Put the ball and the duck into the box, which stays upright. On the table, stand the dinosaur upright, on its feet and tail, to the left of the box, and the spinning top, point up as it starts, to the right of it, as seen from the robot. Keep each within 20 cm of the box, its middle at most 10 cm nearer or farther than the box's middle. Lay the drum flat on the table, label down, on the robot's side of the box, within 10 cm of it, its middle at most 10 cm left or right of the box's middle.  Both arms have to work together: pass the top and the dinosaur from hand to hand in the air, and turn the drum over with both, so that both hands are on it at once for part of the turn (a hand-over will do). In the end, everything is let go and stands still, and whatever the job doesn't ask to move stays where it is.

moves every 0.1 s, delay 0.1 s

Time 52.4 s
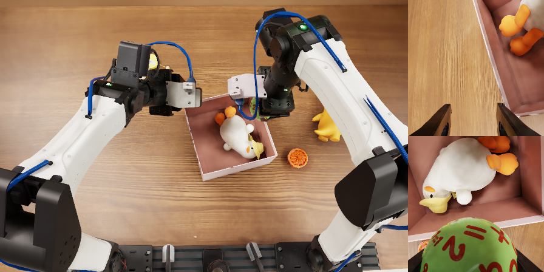C572 R534660316490599495494505600057 L490664330559571540502548412038

R458488477501492509490 L482497497495484487500
R457490476501492509490 L481497499496483486500
R463490479502493509490 L484497498496485487500
R463492477501493509490 L483499498495484487500
R461493477501493509490 L481499500496482486500
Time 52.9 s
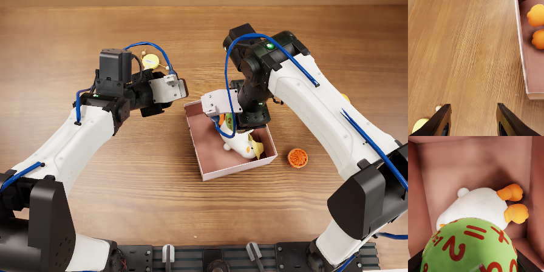C572 R520661309485599493481504598057 L482666334557565550526543414038

R467492480501495508490 L484498498496485488500
R469497480500495508490 L482500497495484487500
R470504481500495508490 L480500500496481486500
R474512482500496507490 L475504502496478484500
R480518483499497506490 L473507502495477484500
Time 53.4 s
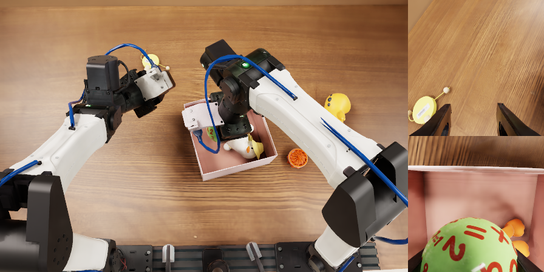C572 R509666304480598493472501596057 L474668338554558561550536421038

R488520487498499505490 L472511502493476484500
R491521490498500504490 L471515503492475484500
R492520491498500504490 L472520502491476484500
R492521490498500503490 L473525501490477484500
R493521490497500503490 L475525500491479486500
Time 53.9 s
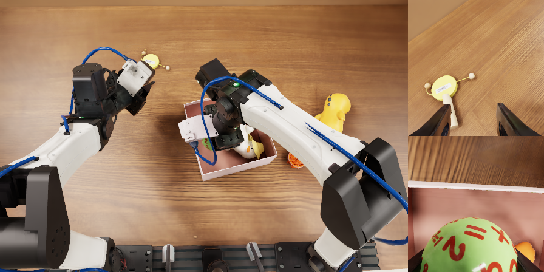C572 R507677302478597494470499595057 L464669343545550574575524439038

R493520491497500502490 L477522499492481487500
R493513491496500502490 L484517496493486491500
R493511491497500502490 L485516496494487492500
R492511492497500503490 L487515497495488493500
R492510492497500502490 L487516496495490493500
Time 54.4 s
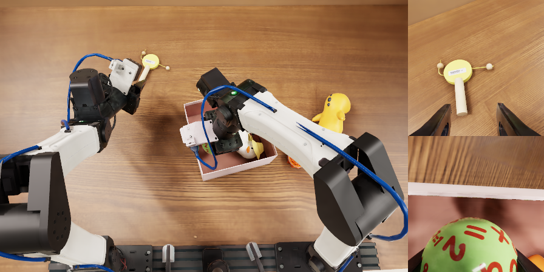C572 R507684302477597494470499595057 L457674345537549579587511453038

R493509491497500502490 L488516494495491494500
R493508492497500502490 L489513494496491495500
R493507492497500502490 L490512494497492495500
R493506492497500502490 L490512494497492495500
R493506492497500502490 L490513494496493496500
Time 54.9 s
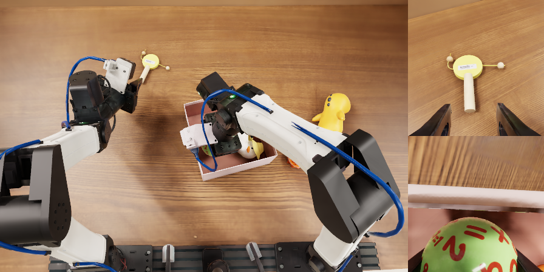C572 R507687302477597494470499595057 L454676347532548581592505460038

R493506492497500502490 L492513493496494496500
R493506493497500502490 L493511494497494497500
R493504492497500502490 L494509494498495497500
R493502492497500502490 L495508493497496498500
R493501492497500502490 L496508492497497499500
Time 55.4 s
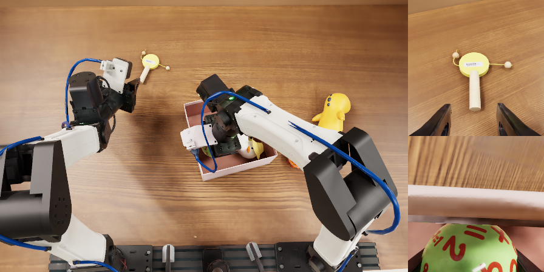C572 R507689302477597494470499595057 L453677347530548582593502465038

R493500493498500502490 L496508492497497499500
R493500493498500502490 L496508492498497499500
R493500493497500502490 L497508492498498499500
R494500493498500502490 L497505494
R495500494 L498502497
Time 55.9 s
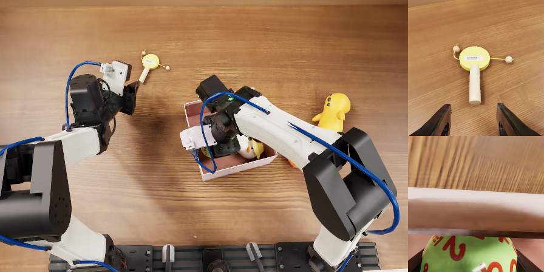C572 R506690301477597493470499595057 L452679346529550582594501466038

R497500496 L499500498
R498499497
R499499498
L500498500
L500498501
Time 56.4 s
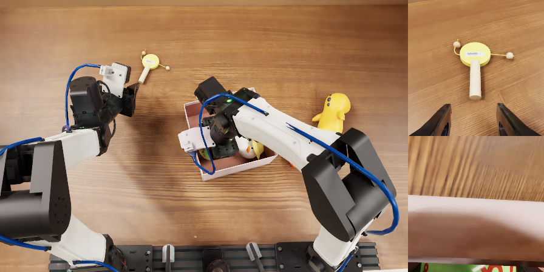C572 R505690300476597492470501595057 L452680345529550582594500467038

L500498500
L500498500
L500498500
L500498500
L500498500
L500498500
L501498500
L501498501
L501498501
L501498501
L501498501
L501498501
R500499501500500500519 L500498501
R500499501500500500519 L500498501
R500499501500500500515 L501498501
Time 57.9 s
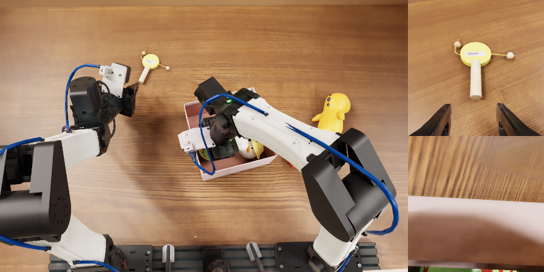C572 R505690300476597492470501595066 L451680345528550582594500467038

L500498501
L500498501
R500499502 L500498500
R499485506502500501500 L501503502
R499470510504500503500 L502508503
R497469514506500504500 L502510502
R495458513507500505500 L502520501497500500500
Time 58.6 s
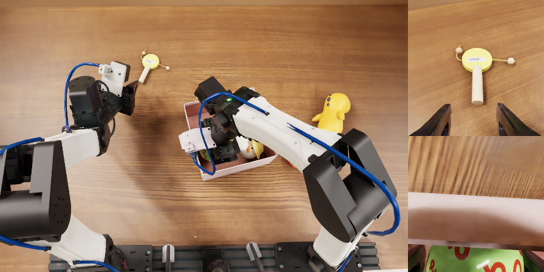C572 R505688299477597490470503595074 L451678346528547583594502467038

R498453509505500503500 L503528501496500499500
R499448509504500503500 L503533501495500499500
R498448509504500503500 L504533503495500499500
R499454507503500502500 L505531504495500500500
R500462506502500501500 L506527505496500500500
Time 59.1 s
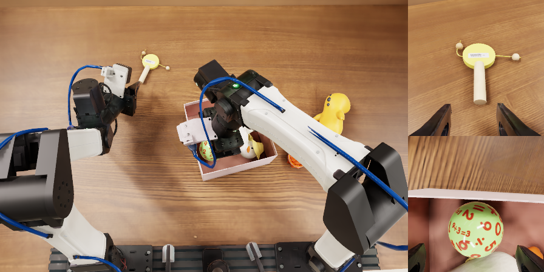C572 R506672299477597490470503595074 L451684347528547583594501467038

R499474508503500502500 L507522510
R498484509504500503500 L508519514
R499490507503500502500 L506516512
R499491506503500502500 L506516511
R499491507503500502500 L506514511
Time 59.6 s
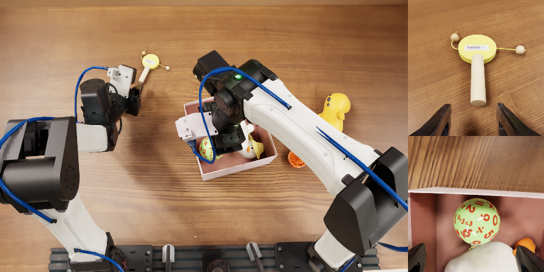C572 R506666299477597489470504595074 L453689350528549583594501467038

R499491507503500502500 L506514511
R500492506503500502500 L506514510
R501494504 L505515510
R501496502 L505514508
R500497501 L505514506
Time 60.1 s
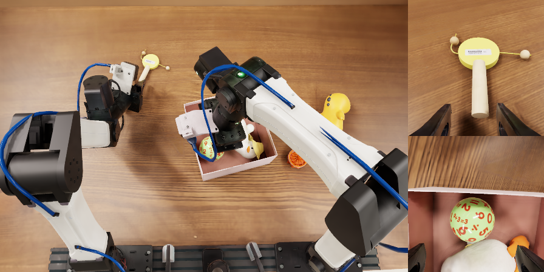C572 R506664300476597491470501595074 L454691353528548583594501467038

L505513506
L505513507
L505513507
L505513505
L505513504
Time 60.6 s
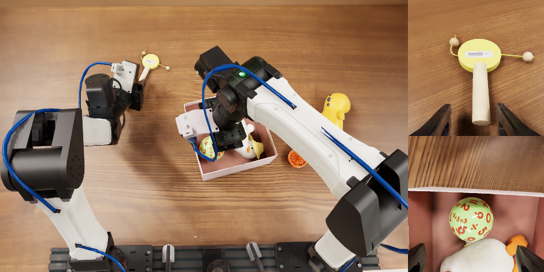C572 R506664300475597492470500595074 L454691354528548583594501467038

L505512503
L504512503
L504511503
L504511503
L503510502
L501506501
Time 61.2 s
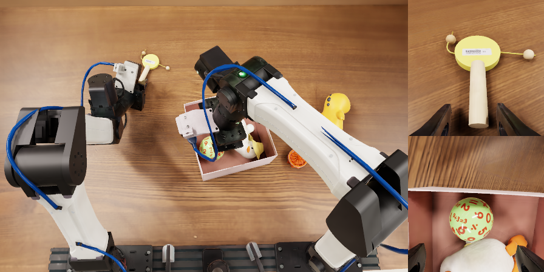C572 R506664300475597492470500595074 L455693355528549582594501467038

L500504500
L500504499
L500504499
L500504498
L500504498
L500504498
L501504498
L501503498
L500503498
L501503498
L500503498
L500503498
L500503498
L500503498
L500503498
L500503498
L500503498
R500501500500500500469 L500503498499500500462
R500501500500500500469 L500503498499500500462
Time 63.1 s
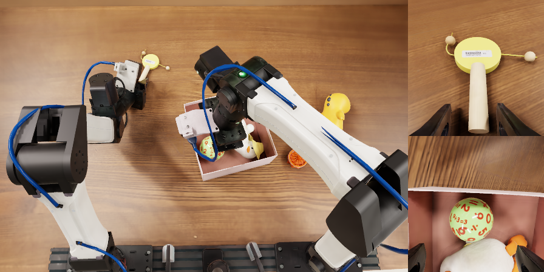C572 R506664300475597492470500595066 L456693356529549582594501467026

R500501500500500500485 L497503499499499500486
L497503499499499500486
L497503499499499500486
L497502499
R503502499500500501500 L497487500
R505504498501500503500 L497472500501499500490
R506505497501499504500 L497465501
